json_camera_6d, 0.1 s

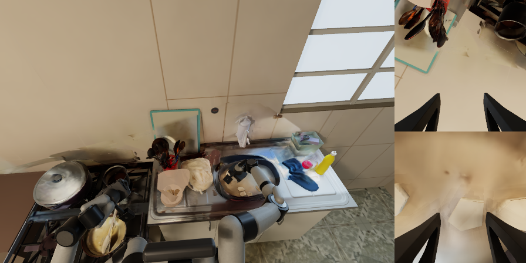R 246 301 1222, -1 67 74, -64 -57 51, 48. L -306 218 760, -6 -12 99, -84 55 2, 46. Camera 1221, -2 -71 -71
{"right": {"position": [0.246, 0.301, 1.222], "rotation": [-0.766, 0.469, -0.439, -0.643, -0.574, 0.507], "gripper": 0.048}, "left": {"position": [-0.306, 0.218, 0.760], "rotation": [0.545, 0.828, 0.136, -0.837, 0.548, 0.019], "gripper": 0.046}}

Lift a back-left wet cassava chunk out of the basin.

{"right": {"position": [0.245, 0.306, 1.226], "rotation": [-0.766, 0.469, -0.439, -0.642, -0.576, 0.505], "gripper": 0.048}, "left": {"position": [-0.306, 0.218, 0.760], "rotation": [0.545, 0.827, 0.136, -0.837, 0.548, 0.019], "gripper": 0.048}}
